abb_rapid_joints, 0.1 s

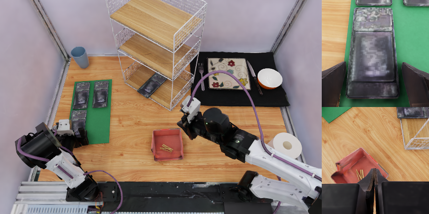R joints 51 56 40 -7 -1 0, 214 -44 208, 57 72 -40, 78 -63 0, 0. L joints 44 100 1 76 38 14, 264 424 22, 95 6 -31, 7 -100 0, 86. Camera -162 5 971, 51 2 -86, 1 -100 -2
T_ROB_R: MoveAbsJ [50.8,56.3,40.4,-7.3,-1.0,0.3], vmax, fine, tool0;
T_ROB_R: g_MoveTo 0.0;
T_ROB_L: MoveAbsJ [44.3,100.2,1.4,76.1,38.3,14.3], vmax, fine, tool0;
T_ROB_L: g_MoveTo 85.7;

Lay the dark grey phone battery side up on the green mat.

T_ROB_L: MoveAbsJ [44.3,89.9,1.9,64.7,38.0,14.0], vmax, fine, tool0;
T_ROB_L: g_MoveTo 87.0;
